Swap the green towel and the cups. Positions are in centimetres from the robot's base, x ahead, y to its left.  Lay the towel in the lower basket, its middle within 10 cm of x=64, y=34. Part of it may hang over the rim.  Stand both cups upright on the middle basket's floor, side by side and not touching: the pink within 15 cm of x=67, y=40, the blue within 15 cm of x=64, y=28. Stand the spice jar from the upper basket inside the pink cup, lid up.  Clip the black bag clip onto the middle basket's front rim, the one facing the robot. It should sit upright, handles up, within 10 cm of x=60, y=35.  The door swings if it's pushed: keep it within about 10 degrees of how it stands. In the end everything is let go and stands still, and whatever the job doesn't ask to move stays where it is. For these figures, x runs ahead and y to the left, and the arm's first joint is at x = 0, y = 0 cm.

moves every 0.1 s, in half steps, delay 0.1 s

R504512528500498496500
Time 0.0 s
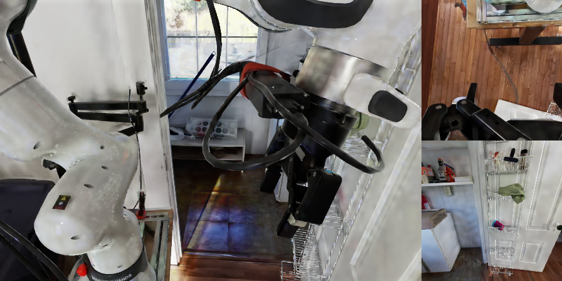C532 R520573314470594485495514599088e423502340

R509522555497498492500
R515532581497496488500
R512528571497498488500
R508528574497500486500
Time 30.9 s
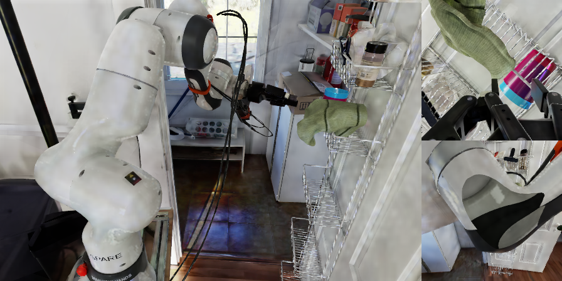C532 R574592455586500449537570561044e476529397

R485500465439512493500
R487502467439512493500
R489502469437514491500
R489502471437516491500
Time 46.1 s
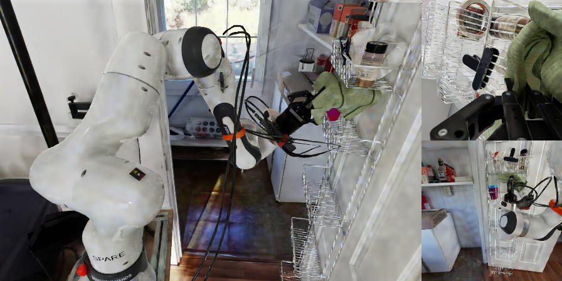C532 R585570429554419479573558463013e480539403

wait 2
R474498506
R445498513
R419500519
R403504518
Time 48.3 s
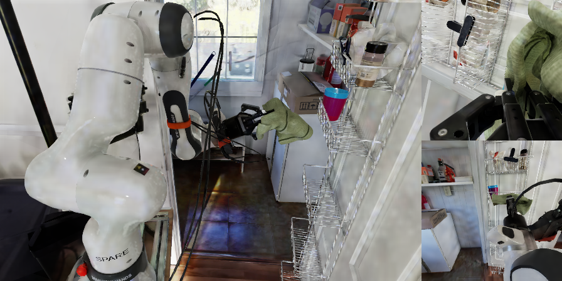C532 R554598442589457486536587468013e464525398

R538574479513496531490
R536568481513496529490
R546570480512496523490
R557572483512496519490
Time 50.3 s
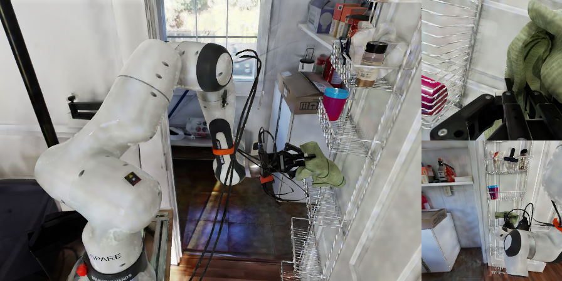C532 R592637433596476487520594471013e486547404

R514576501511498509490
R514560501511500509490
R516554499511500511490
R516550499511500513490
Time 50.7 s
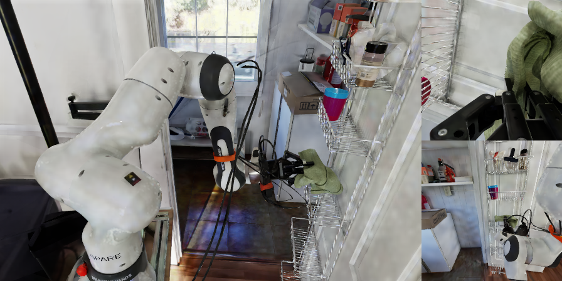C532 R593644434596477487519594471013e488552405

R516546497511500513490
R514538497511500511490
R512536497511500511490
R510536499509498511490
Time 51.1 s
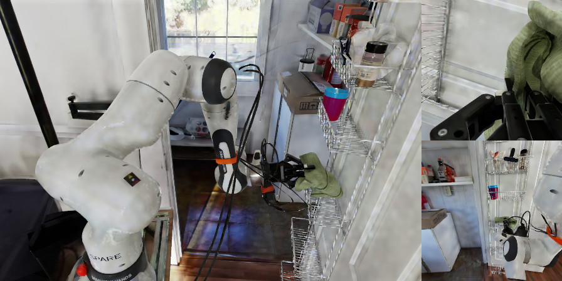C532 R594648433597479487517595472013e489555406

R510538499509498513490
R510538497509498513490
R512538497511500513490
R510532497511500511490
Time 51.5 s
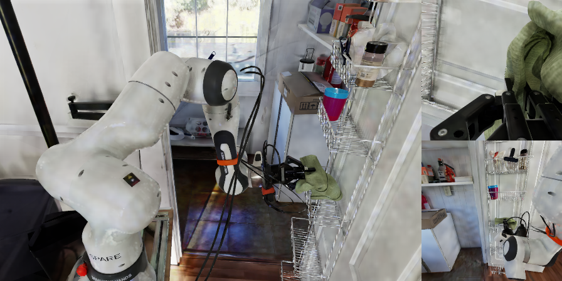C532 R595650433597482487514595472013e490555405

R506526499511500509490
R504524500509500507490
R504522500509500507490
R502520500509500507490
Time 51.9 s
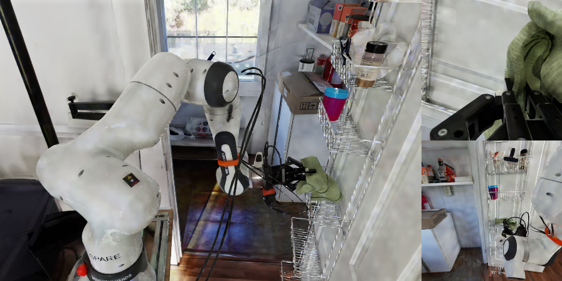C532 R596651433598482487514595472013e491556405

R502520500509500507490
R504516498509500507490
R504510498506500505490
R502504498
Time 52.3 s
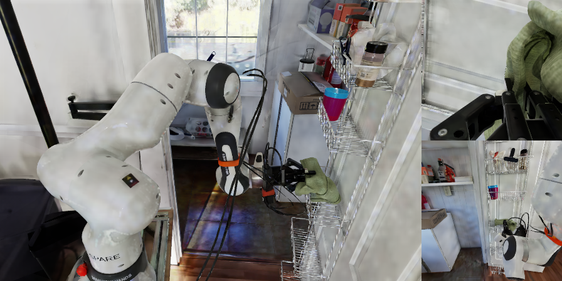C532 R596654433598486486511596476013e491556405

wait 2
R498496502
R498496500
R498496500
R498496500
R498496500
R498496500
R498496500
hold
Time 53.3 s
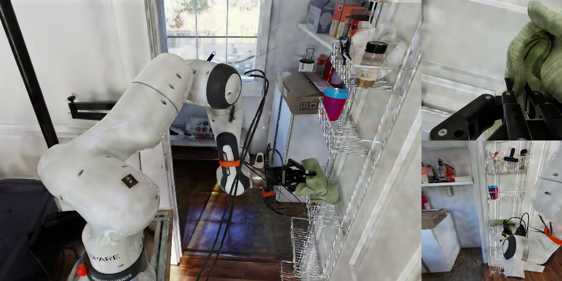C532 R596654433598486486510597477013e492556404

hold
hold
hold
hold
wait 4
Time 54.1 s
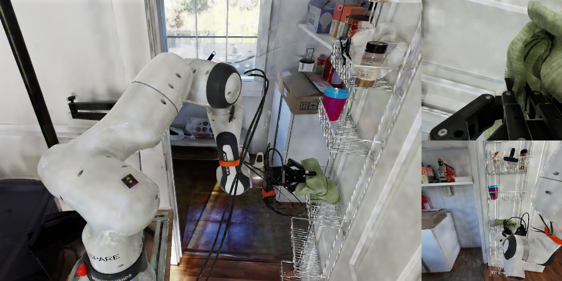C532 R596654433598487486510597477013e492556404

R500498500498500498540
R500500500498500498540
R500500500498500498540
R502500500498500498540
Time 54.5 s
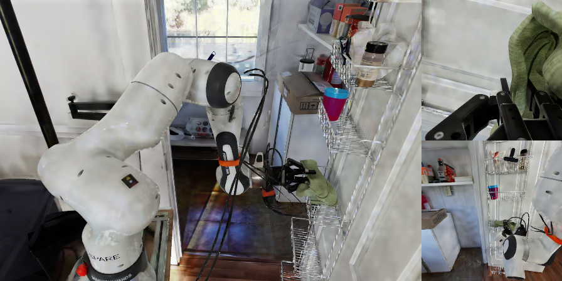C532 R596654433598487486510597477032e492556404

R502498500498500498534
R502498500498500498526
R502498500498500498517
R502500500498500498508
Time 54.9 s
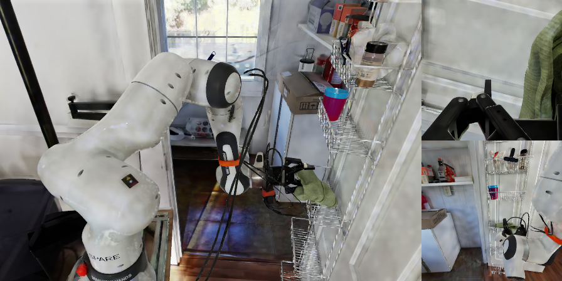C532 R596654433598486486510597477066e492556404

hold
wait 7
R500500500
hold
hold
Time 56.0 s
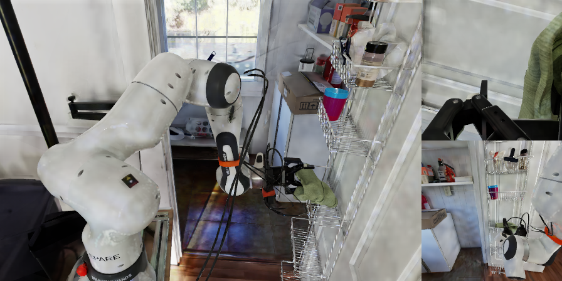C532 R596654433598486486510596475066e491556405

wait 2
R472504506
R443510509
R435512510
R414516505
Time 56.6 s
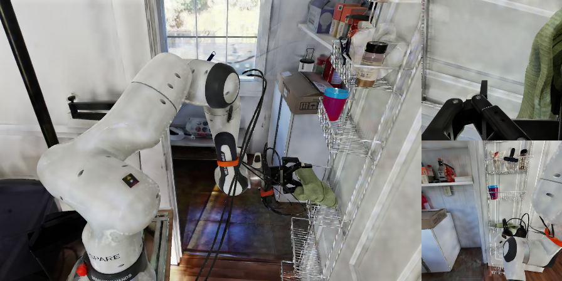C532 R592655435598485488512596475066e490556406

R406516500
R419512495504504504500
R432492506519500512500
R445470515532496521500
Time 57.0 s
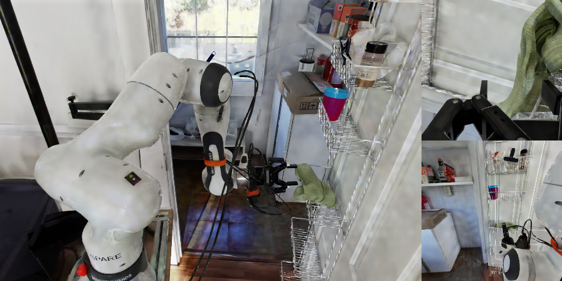C532 R580657438598485489511596474066e486555407

R452448522541494529500
R452436526545492536500
R452432526548490542500
R450432522548490544500
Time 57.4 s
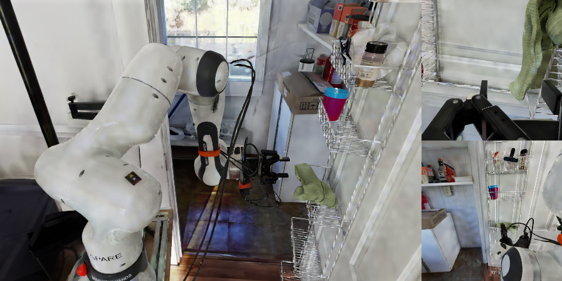C532 R574651446600497493502600492066e483545404

R453432516548492540500
R455432512549494538500
R462432507549500534500
R466432505551504530500
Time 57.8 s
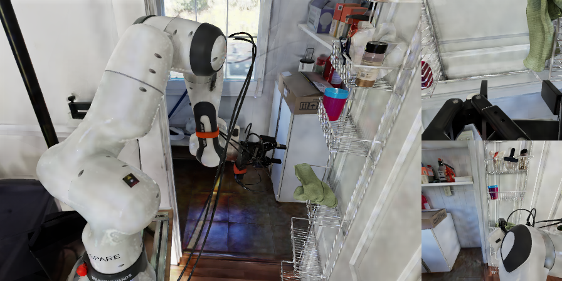C532 R570641452599514498487598514066e481530395

R474428500553510528500
R478428498552514526500
R482426496554516521500
R486424495554518519500
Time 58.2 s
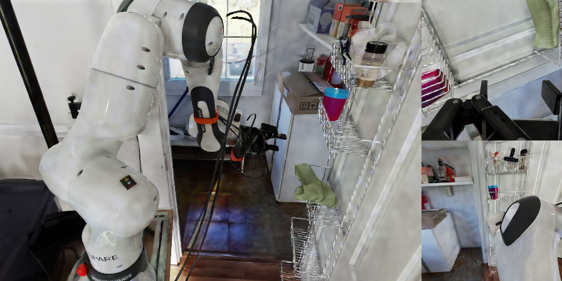C532 R569630454597523497480590538066e478521387

R490426495554518515522
R492428497555518511522
R494430499555518507520
R496432502554518503511
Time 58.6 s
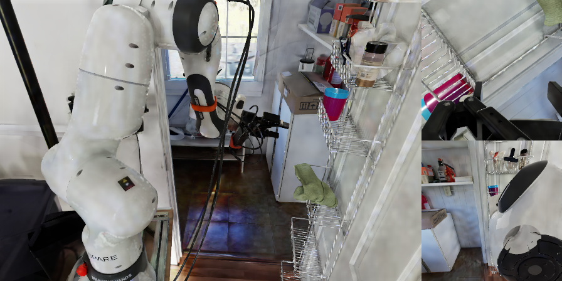C532 R570618455596526495482578560086e476516381

R501432506554518501500
R505432508554520497500
R507432509554520493500
R509430509553520491500
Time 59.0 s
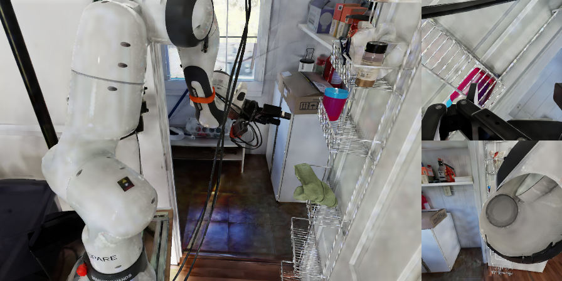C532 R571608457597524493490561579089e474513379

R511430507553522487500
R511430507551522488500
R511428507551522486500
R511428507551522486500
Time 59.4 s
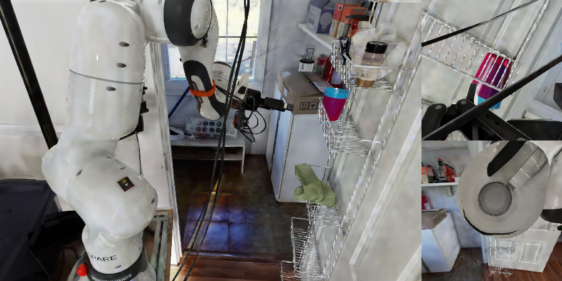C532 R574598459598519489502541591089e473513378

R517428507553522485500
R521430506553522487500
R544430500551520490500
R566432494551516492500
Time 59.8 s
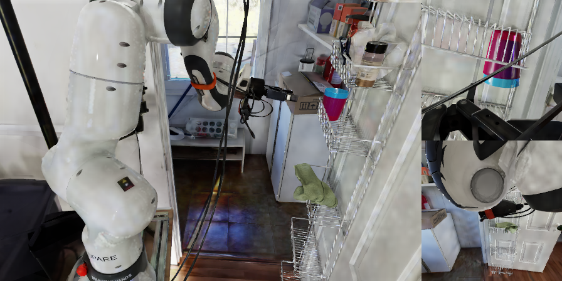C532 R578586461598513484513517598089e473513378

R555454491538512495500
R537478491524508500500
R516500499514502503500
R503510506510500503500
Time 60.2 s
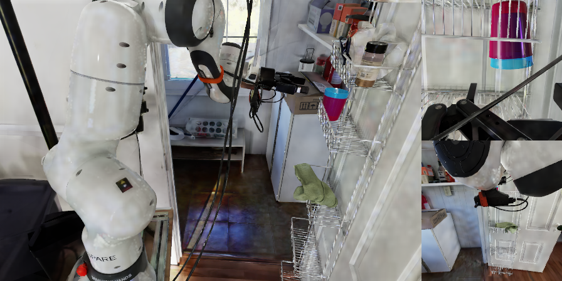C532 R585579459597512481519504598089e475513378

R501512508508500505500
R501512508508500505500
R499508506506498505500
R500506504
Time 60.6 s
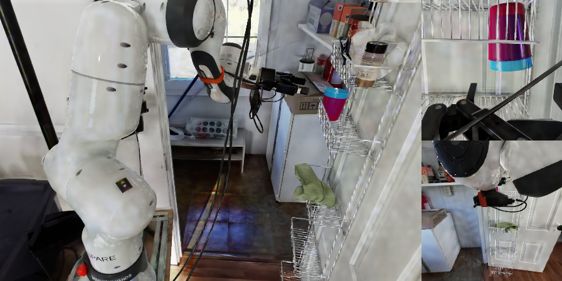C532 R585580460597513481519501598089e475513378

hold
hold
hold
hold
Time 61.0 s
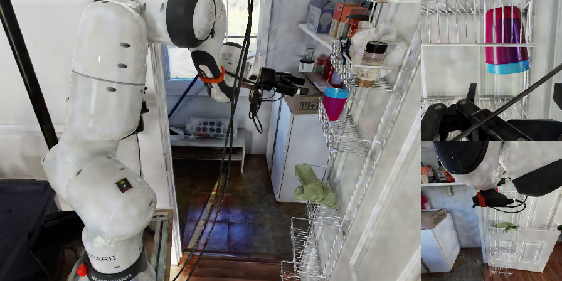C532 R585581460597514482519500598089e475513378

hold
R496498498
R496496500
R520500498494500497500
R546502498488502495500
R568502498483502493500
R583506503479500490500
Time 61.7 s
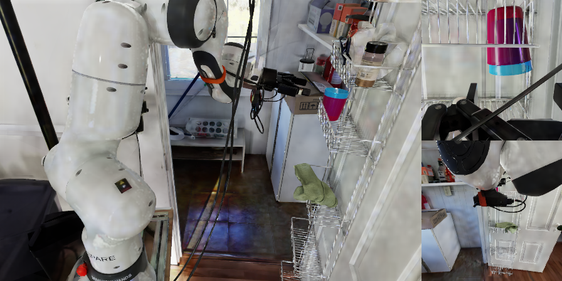C532 R588581459597514480520501598089e477514378

R585508507479500492500
R579510509481498492500
R569506510483498493500
R561504509486496495500
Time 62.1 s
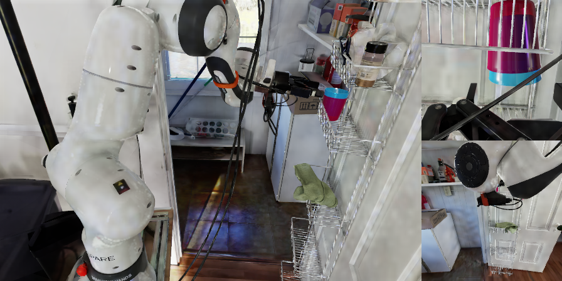C532 R599582457597510479521506598089e481517380

R543500510490496497500
R539498509490496497500
R535498507492498497500
R535498507492498497500
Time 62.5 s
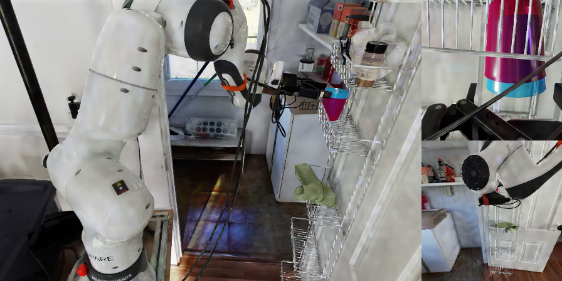C532 R604583456597509479521507598089e484519381

R529500508492496497500
R527502510490496497500
R527502508490496497500
R527502508490496497500
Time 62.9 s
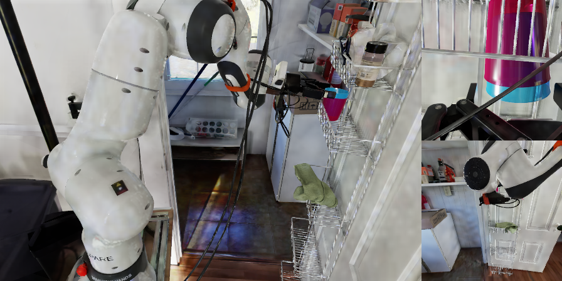C532 R607583456597509479521507598089e485520381

R529500508492496497500
R527500508492496497500
R521500508492496497500
R517500511492498497500
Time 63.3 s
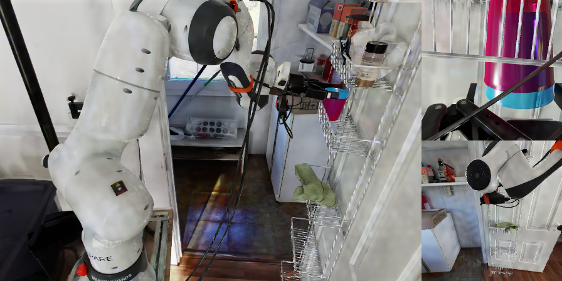C532 R609583455597509479521507598089e486521381

R513500511492498497500
R511500511492496497500
R509498511492496497500
R509498509490496497500
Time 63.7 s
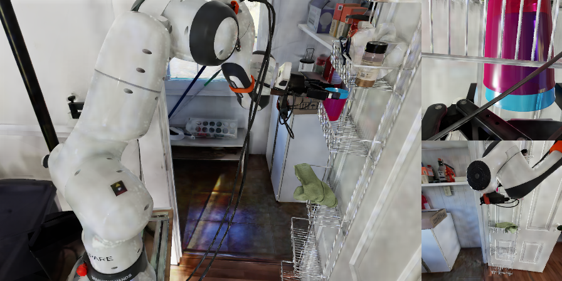C532 R610583456597509479520507598089e486521382

R509500509492498499500
R505500508
R503500506
R499498506
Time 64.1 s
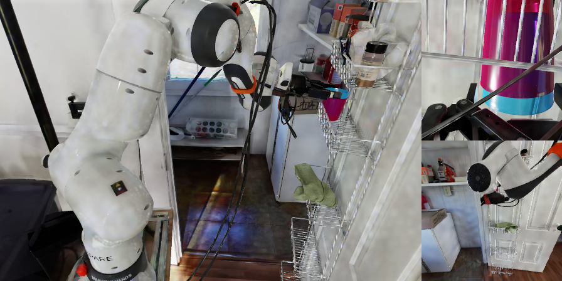C532 R611583456598508480520511597089e487522382

R498498502
hold
hold
hold
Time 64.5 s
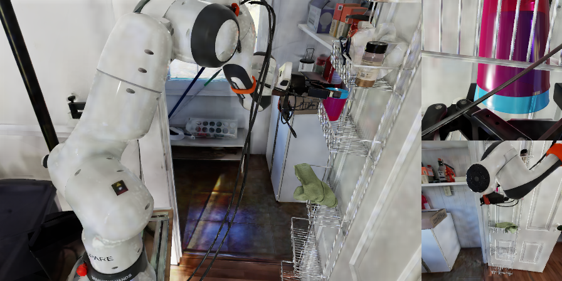C532 R611583457598507480519511597089e487522383

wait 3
R498500496500500500460
R498500496500500500460
R497500494500500500460
R497500492500500500460
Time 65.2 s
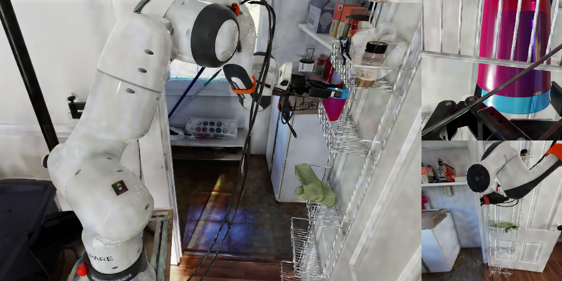C532 R611583457598507480519511597071e487522383

R495500490500500500460
R495500490500500500460
R497498484506500499460
R498498480512500499490
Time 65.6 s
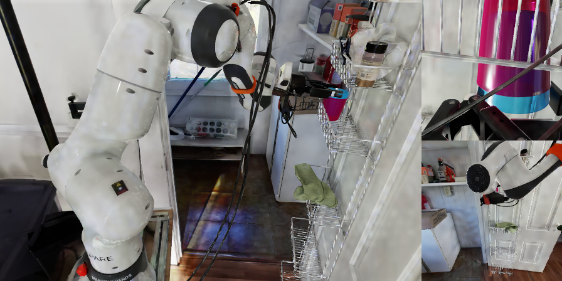C532 R611583457598507480519511597071e487522383

R498498474518500498490
R498498472524500498490
R494478476520500496490
R490460481514498497490
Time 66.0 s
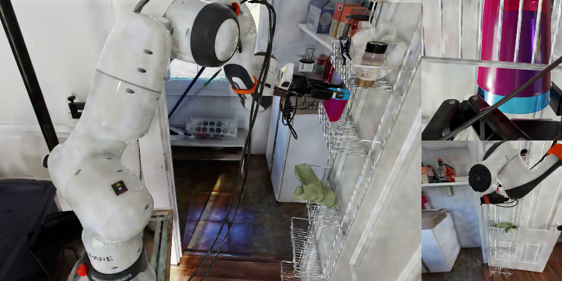C532 R612583455598507479520504598071e486522382

R485444485508498495490
R483438487505498494490
R477436490503498490490
R473438490501498486490
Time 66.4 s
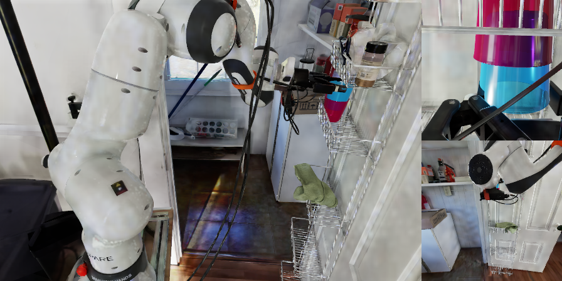C532 R612574455598505480520501598071e485519380

R469438493499498484490
R465438491498500480490
R469452489499502484490
R473470486501502488490
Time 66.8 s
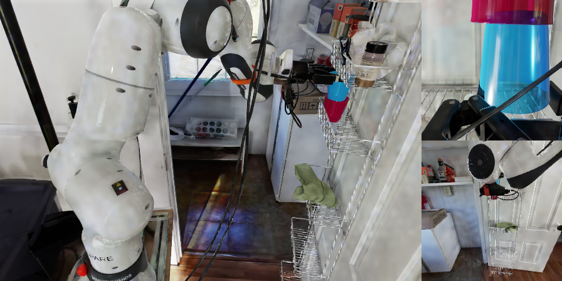C532 R609567456598499482518502598071e483517379

R479484486501502492490
R483488483501502492490
R485490483501504494490
R485488483503504494490
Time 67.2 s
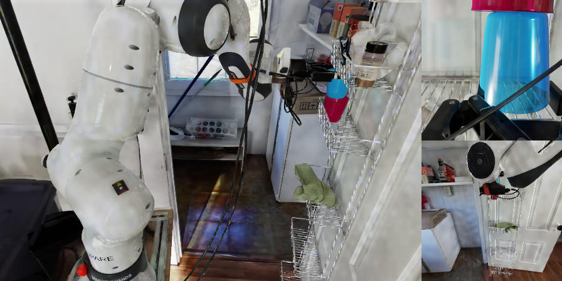C532 R608566455598497481519502598071e482517378

R487490487504502496490
R489492493
R494496497
hold
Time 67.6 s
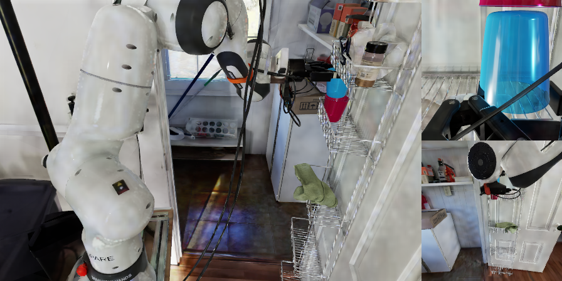C532 R607564454598495480520500598071e481516378

hold
hold
R502502502
R496502472
R489502443
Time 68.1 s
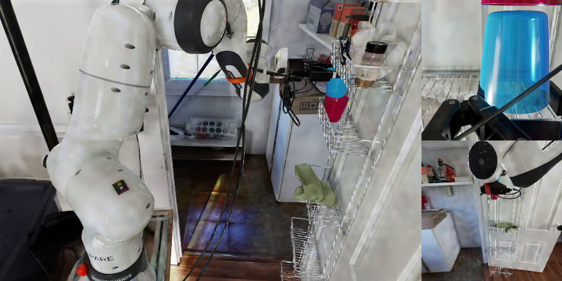C532 R606564453598495480520500598071e480515377

R489502445
R486500427
R483498415
R486498431
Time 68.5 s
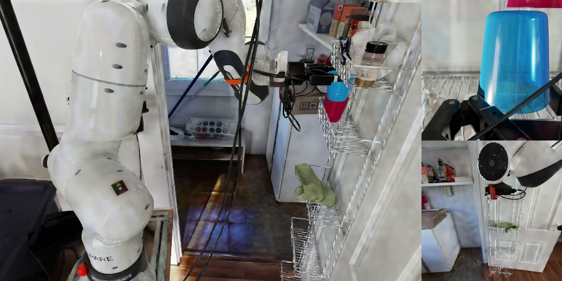C532 R605565445598494480520500598071e478512373

R492506426
R495514424503498508490
R516538426505496516490
R532556433508496521490
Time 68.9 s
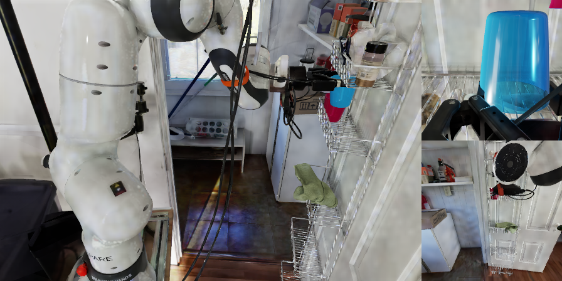C532 R603566434598495479521500598071e475508368

R540554448508496521490
R543560458508496521490
R542560470508496521490
R536554479508496519490
